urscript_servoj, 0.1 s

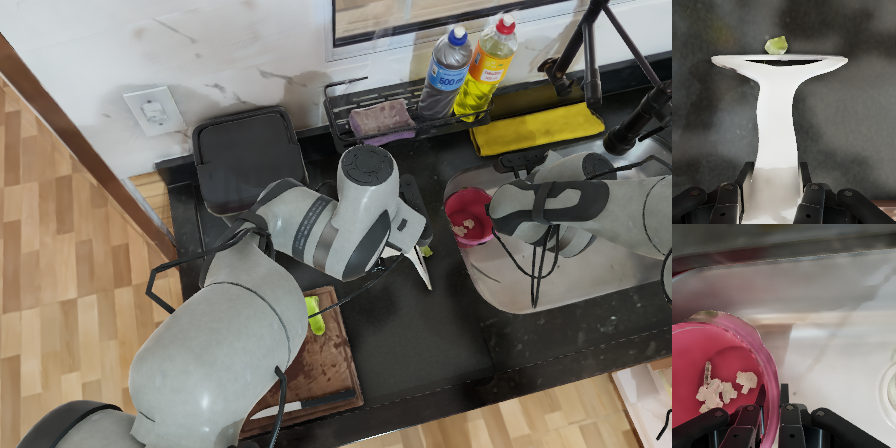R joints -30 44 17 -119 13 173 -31, 606 -436 -50, 27 13 -95, -1 -99 -14, 13. L joints -21 33 -18 -102 9 136 47, 532 -104 105, -1 -8 -100, -100 0 1, 41. Camera 221 41 1033, 38 -10 -92, -24 -97 0
servoj([-0.5298, 0.7593, 0.2881, -2.0699, 0.2230, 3.0124, -0.5492]) # right
rq_move(219) # right
servoj([-0.3587, 0.5794, -0.3116, -1.7749, 0.1623, 2.3712, 0.8180]) # left
rq_move(135) # left

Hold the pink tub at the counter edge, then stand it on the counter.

rq_move(254) # right
servoj([-0.3822, 0.6046, -0.3070, -1.7346, 0.1728, 2.3546, 0.7955]) # left
rq_move(248) # left
